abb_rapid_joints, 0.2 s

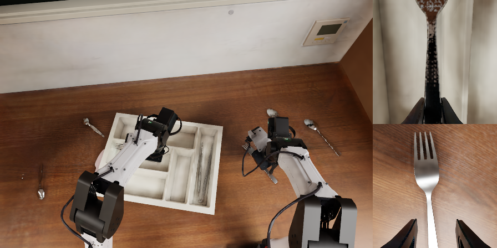R joints -10 93 56 -39 1 -36, 323 -309 65, 23 -6 -97, 40 -90 15, 35. L joints -29 120 94 -59 -16 -104, 387 90 68, 17 20 -96, 96 -25 12, 14. Camera 59 -16 917, 45 -3 -89, -10 -99 -2
T_ROB_R: MoveAbsJ [-10.1,92.7,56.4,-39.2,1.1,-35.7], vmax, fine, tool0;
T_ROB_R: g_MoveTo 35.2;
T_ROB_L: MoveAbsJ [-29.2,119.9,93.6,-59.4,-15.7,-104.3], vmax, fine, tool0;
T_ROB_L: g_MoveTo 13.8;

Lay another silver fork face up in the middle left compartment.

T_ROB_R: MoveAbsJ [-10.4,95.4,51.9,-33.8,0.3,-38.2], vmax, fine, tool0;
T_ROB_R: g_MoveTo 35.9;
T_ROB_L: MoveAbsJ [-28.4,121.5,89.0,-54.9,-15.3,-103.5], vmax, fine, tool0;
T_ROB_L: g_MoveTo 9.8;
